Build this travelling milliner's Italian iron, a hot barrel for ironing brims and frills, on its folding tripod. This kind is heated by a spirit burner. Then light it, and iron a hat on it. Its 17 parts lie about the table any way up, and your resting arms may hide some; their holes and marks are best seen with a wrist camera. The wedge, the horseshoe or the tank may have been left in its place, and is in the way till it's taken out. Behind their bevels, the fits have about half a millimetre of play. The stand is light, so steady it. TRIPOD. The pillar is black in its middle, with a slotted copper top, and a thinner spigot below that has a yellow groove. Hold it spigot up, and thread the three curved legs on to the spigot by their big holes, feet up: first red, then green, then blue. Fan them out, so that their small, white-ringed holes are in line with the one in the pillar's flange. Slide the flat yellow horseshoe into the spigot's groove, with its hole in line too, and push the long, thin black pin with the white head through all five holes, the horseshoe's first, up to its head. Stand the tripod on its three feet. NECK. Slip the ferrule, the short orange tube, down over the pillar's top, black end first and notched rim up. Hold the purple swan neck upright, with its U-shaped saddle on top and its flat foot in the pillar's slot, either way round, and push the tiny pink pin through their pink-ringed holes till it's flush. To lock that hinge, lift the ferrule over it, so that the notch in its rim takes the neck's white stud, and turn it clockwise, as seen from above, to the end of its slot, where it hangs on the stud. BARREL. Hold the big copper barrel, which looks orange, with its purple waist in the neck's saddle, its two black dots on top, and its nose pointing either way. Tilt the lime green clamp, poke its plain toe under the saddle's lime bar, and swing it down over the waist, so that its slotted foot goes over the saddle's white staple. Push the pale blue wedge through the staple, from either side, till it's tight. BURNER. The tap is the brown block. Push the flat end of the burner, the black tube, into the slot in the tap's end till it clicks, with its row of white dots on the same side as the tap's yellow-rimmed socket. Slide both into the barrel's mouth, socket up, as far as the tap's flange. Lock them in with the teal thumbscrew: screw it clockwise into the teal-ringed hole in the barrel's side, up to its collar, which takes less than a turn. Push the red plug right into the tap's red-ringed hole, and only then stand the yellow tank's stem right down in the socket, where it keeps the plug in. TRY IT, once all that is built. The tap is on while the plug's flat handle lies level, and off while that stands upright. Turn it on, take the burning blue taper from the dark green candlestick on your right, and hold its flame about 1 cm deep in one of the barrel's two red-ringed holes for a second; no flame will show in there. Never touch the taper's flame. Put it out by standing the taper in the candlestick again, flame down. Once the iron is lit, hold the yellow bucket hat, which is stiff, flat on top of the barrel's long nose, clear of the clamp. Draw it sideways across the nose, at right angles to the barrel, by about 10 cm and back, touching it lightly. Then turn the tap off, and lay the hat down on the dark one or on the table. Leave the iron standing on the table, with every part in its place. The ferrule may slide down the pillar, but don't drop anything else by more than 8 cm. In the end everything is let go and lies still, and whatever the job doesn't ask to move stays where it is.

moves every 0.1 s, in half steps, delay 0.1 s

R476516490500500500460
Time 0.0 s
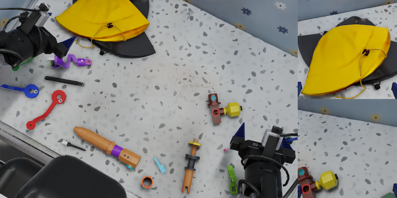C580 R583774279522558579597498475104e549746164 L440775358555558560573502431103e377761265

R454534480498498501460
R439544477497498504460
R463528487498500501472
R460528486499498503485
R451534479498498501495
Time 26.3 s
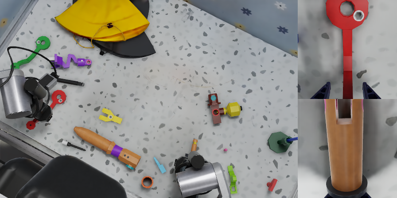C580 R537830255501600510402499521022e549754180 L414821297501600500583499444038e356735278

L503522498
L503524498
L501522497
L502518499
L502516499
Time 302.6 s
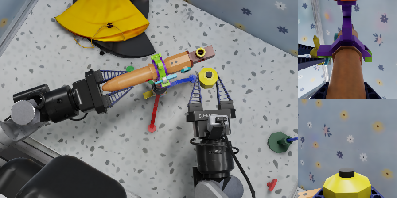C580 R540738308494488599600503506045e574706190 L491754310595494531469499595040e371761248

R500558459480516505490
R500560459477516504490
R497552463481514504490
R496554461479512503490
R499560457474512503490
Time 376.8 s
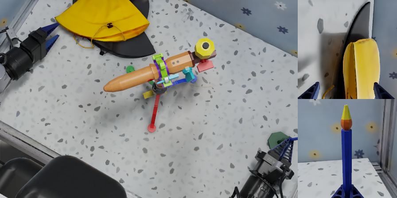C580 R614801273558500582582500442008e532762174 L425819371553539576522408532063e381765260

R466410505491490505493
R440448508484484509493
R444470506484486509493
R440476508483484510493
R432482506479482512493
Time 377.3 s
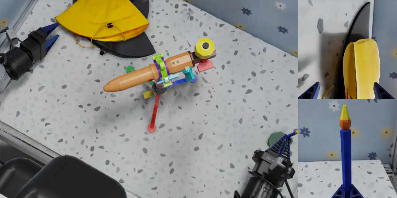C580 R604786274549514586587499450008e533756160 L425819371553539576522408532063e381765260

R442484507484486509493
R440484508483486510493
R432484506480482514493
R444482506484484509493
R444486506483486510493
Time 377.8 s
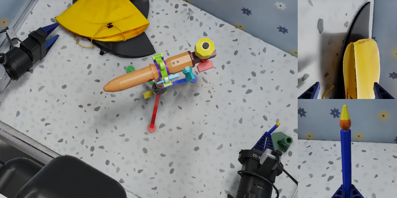C580 R587781276533534588593500464008e543743153 L425819371553539576522408532063e381765260

R433486508479484512493
R443482509484484509493
R442482507484484509493e553442512
R435484507479484512493
R445484508482484508493
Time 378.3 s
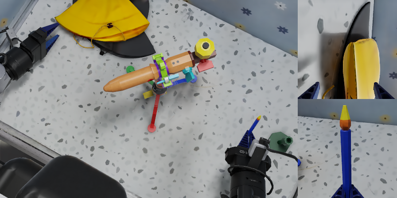C580 R573779277518551584597505476008e554731154 L425819371553539576522408532063e381765260

R445484508484484509493
R435484507479484512493
R447482507484486509493
R447480507484484509493
R436484504478482510493
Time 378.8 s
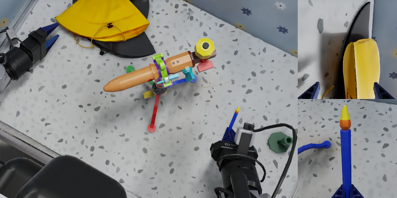C580 R558775278501566575598512488008e564719163 L425819371553539576522408532063e381765260

R449482511485486506493
R448484509484486509493
R435484507479482512493
R449480511486484508493
R448482509484486509493
